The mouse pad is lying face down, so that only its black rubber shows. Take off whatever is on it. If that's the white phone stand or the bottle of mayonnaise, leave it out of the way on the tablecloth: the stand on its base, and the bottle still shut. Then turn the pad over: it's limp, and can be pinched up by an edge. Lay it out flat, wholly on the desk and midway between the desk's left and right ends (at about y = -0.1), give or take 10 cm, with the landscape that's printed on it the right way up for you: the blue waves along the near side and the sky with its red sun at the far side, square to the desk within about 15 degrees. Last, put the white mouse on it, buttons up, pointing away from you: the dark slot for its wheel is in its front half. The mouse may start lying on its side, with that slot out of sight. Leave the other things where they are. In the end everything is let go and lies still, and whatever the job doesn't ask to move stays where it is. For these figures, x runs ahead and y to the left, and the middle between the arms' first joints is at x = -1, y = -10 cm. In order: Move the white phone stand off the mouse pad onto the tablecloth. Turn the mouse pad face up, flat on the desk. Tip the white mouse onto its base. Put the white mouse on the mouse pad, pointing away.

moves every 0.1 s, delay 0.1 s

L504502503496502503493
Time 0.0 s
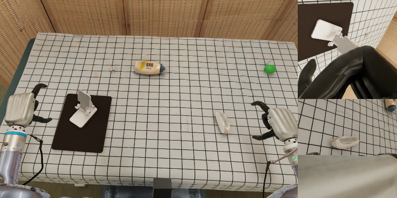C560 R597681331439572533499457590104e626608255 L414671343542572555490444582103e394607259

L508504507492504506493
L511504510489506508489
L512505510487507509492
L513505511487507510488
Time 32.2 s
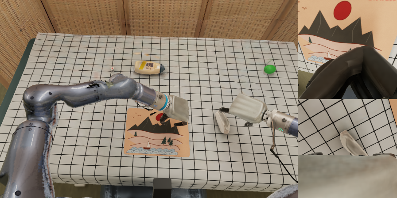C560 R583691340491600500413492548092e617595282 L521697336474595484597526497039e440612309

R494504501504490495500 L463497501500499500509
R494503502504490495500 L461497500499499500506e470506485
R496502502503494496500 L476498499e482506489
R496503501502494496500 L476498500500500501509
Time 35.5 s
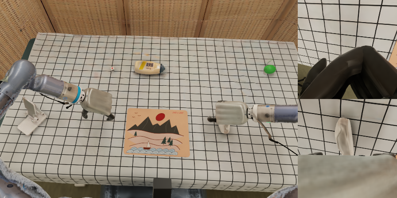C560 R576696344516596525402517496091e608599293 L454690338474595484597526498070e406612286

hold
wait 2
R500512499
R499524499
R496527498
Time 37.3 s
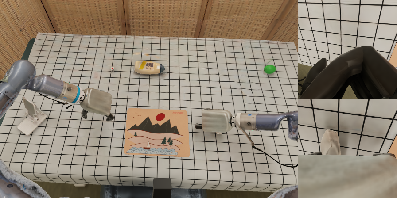C560 R565706341515596525402517496091e605604294 L454690338474595484596526498070e406612286

R494498501
R496499502
R499498503
R500498502
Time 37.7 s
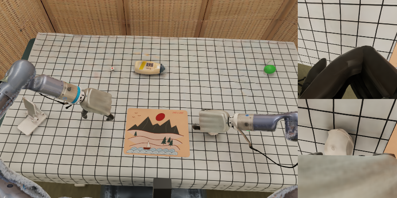C560 R563706341515596524402517496091e605604295 L454690338474595484596526498070e406612286

R500498503
R501498503
R501499503
R501499502
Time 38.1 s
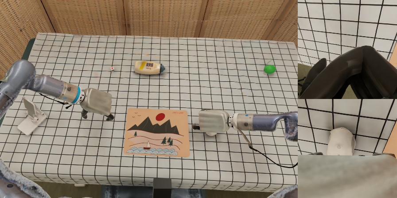C560 R563706341515596525402517496091e605604295 L454690338474595484596526498070e406612286

hold
hold
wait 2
R506504502501502502500
R511509504501503505500
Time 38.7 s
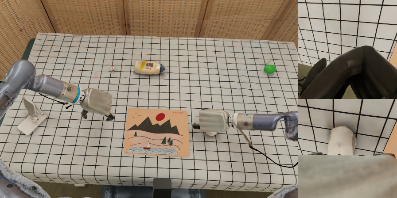C560 R563706342515595526401517496091e605605294 L454690338474595484596526498070e406612286

R510513501500502505500
R506514499501501504500
R502513498
R499512497
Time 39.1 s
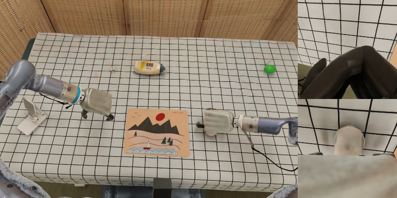C560 R568710343511596527401511500091e605614291 L454690338474595484596526498070e406612286

R498507497499499501460
R499504497499499500460
R499501498499500500460
R499501498499500500460
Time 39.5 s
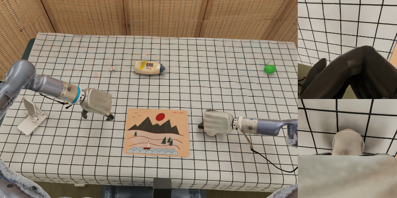C560 R567712343510596527401510500056e604617290 L454690338474595484596526498070e406612286

R499501498500500500460
R499501499500499500460
R500493499
R500485499
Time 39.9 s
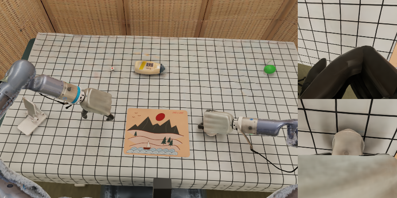C560 R567712343510596526401510500056e604616291 L454690338474595484596526498070e406612286

R501480501
R501479503
R500486503
R501494504
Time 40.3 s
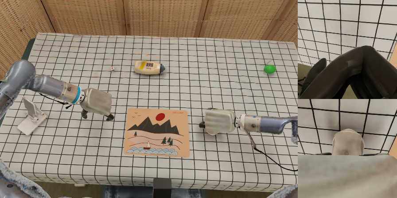C560 R567706342510596526401510499056e606609292 L454690338474595484596526498070e406612286

R500498502
R500498502
R499498501
R499498502
R499499502
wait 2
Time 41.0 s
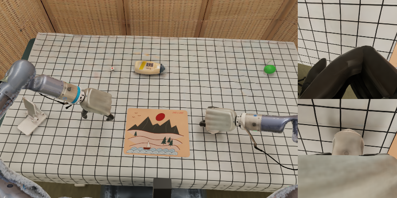C560 R567705343510596527401510499056e607608292 L454690338474595484596526498070e406612286

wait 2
R485500497
R470500495
R476499496
R479499497
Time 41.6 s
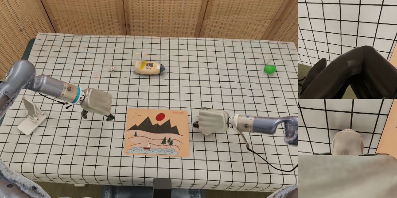C560 R559705341509596527400510499056e606606293 L454690338474595484596526498070e406612286

R473500495500501499490
R467499494
R468499495
R467499495
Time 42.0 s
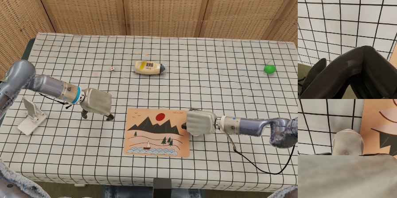C560 R548704340510596527401510500056e604604295 L454690338474595484596526498070e406612286

R464500493
R479501494
R479500494499501500490
R472501495
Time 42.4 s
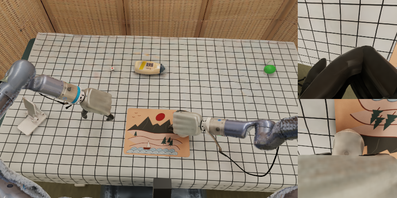C560 R536704338510596527401511500056e602605296 L454690338474595484596526498070e406612286

R462500491
R478501494
R478502494
R474503495
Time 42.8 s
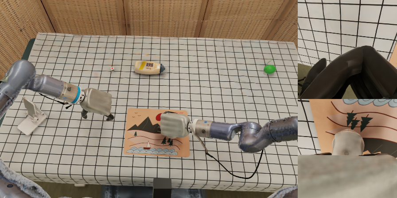C560 R526704337510596527401510501056e601608297 L454690338474595484596526498070e406612286

R469502491
R482502494
R487506495
R489509496
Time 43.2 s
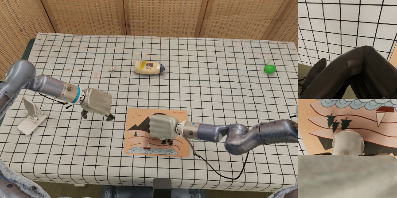C560 R516705335510596527401511501056e598613297 L454690338474595484596526498071e406612286

R490510496
R492508498
R495505499
R498505499
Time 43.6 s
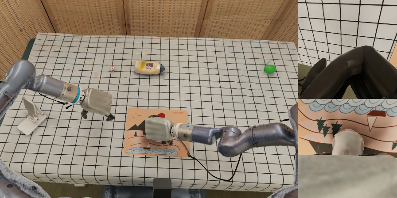C560 R512708334510596527401510501056e596618296 L454690338474595484596526498071e406612286

R500506499
R500507498
R499508498
R499508499
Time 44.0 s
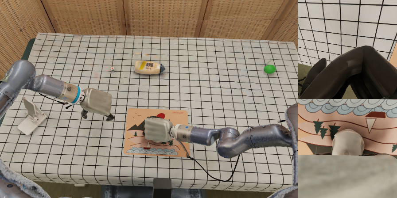C560 R512710335510596527401510501056e595619296 L454690338474595484596526498071e406612286

R499506498
R500503498
R500501498
R500501498
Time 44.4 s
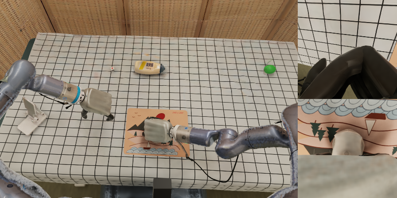C560 R511712335510596527401510501056e594620296 L454690338474595484596526498071e406612286

R501501499
R501501499
hold
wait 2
R501501499500501500529
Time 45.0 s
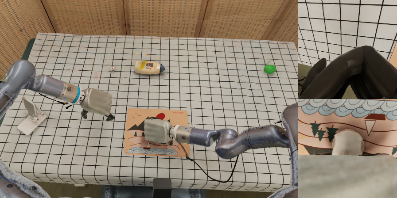C560 R511712334510596527401510501056e594620296 L454690338474595484596526498071e406612286

R501501499500501500529
R500501499499501500519
R498499500500500501506
R498499501
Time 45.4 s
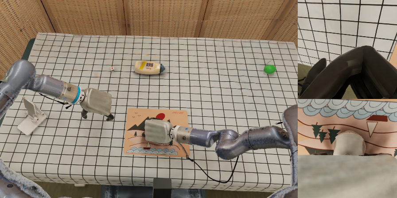C560 R512712334511596526401511501073e594620296 L454690338474595484596526498071e406612286

hold
hold
R500488500
R500476500
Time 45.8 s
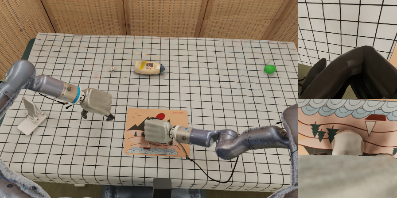C560 R511711334510596527401510501073e595620296 L454690338474595484596526498071e406612286

R507466500
R515463497
R525461494
R531460492
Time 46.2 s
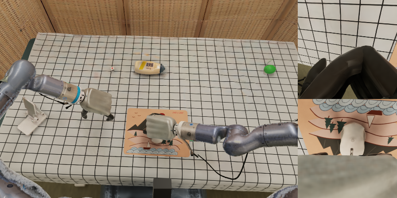C560 R515698332509596527400510500073e603611294 L454690338474595484596526498071e406612286

R533463492
R530465493
R519481496
R507495501
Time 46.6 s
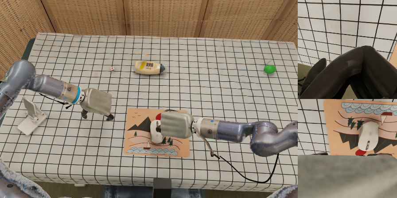C560 R526683328510596526400510501073e612596289 L454690338474595484596526498071e406612286

hold
hold
hold
hold
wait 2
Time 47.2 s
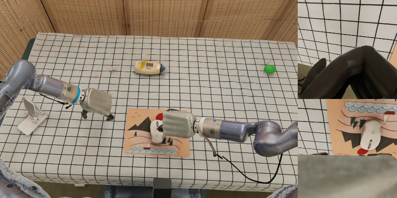C560 R526683328510596526401510501073e612594289 L454690338474595484596526498071e406612286

hold
hold
hold
hold
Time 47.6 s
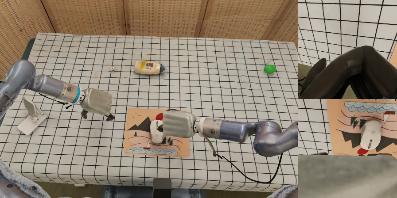C560 R527683328510596526401510501073e612594289 L454690338474595484596526498071e406612286

hold
hold
hold
hold
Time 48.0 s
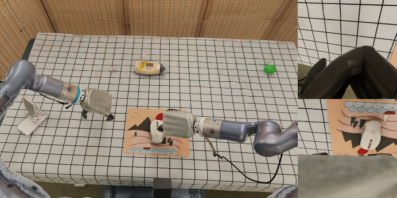C560 R527683328510596526401510501073e612594289 L454690338474595484596526498071e406612286

done
